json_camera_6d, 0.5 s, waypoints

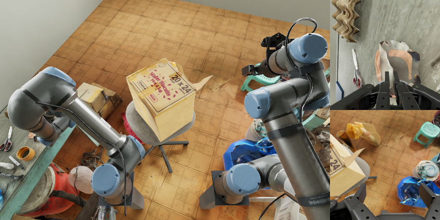R 370 -144 806, 1 4 100, 100 0 -1, 87. L -775 80 1250, -64 40 66, 77 30 56, 8. Camera 1173, -2 -50 -86
{"right": {"position": [0.370, -0.144, 0.806], "rotation": [0.003, -0.999, 0.036, 1.000, 0.003, -0.010], "gripper": 0.087}, "left": {"position": [-0.775, 0.080, 1.250], "rotation": [-0.025, -0.864, 0.504, 0.771, 0.304, 0.560], "gripper": 0.008}}

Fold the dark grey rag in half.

{"right": {"position": [0.370, -0.144, 0.806], "rotation": [0.003, -0.999, 0.036, 1.000, 0.003, -0.010], "gripper": 0.087}, "left": {"position": [-0.761, 0.090, 1.267], "rotation": [-0.024, -0.865, 0.502, 0.736, 0.324, 0.594], "gripper": 0.000}}
